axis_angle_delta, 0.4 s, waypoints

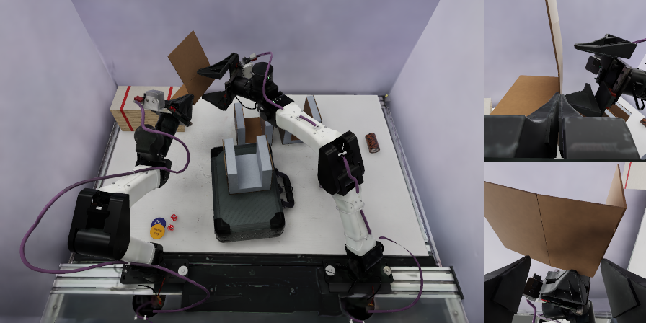R 469 148 333, 43 90 0, 0 0 -100, 91. L 423 192 327, 87 -34 35, -44 -86 25, 2. Camera -203 21 949, 54 2 -84, 0 -100 -2

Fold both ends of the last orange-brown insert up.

right position: 0.0 0.0 1.4; rotation: 0.76 0.54 -0.36 0.5; gripper: 9.1
left position: 0.5 1.8 0.6; rotation: 0.87 -0.36 0.34 41.3; gripper: 0.0
